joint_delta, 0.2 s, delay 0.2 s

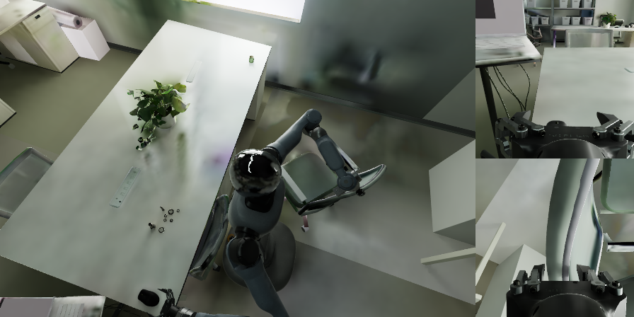R joints -150 27 -45 110 43 -9 75, -552 -362 198, -54 -36 -76, 62 -78 -7, 48. L joints 117 -52 -65 -109 -48 -2 17, 367 493 125, 94 -5 -34, -5 -100 0, 101. Camera -28 362 1448, 15 -49 -86, -96 -29 0

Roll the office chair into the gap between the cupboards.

R496502505500500497501452 L500500500500500500500499
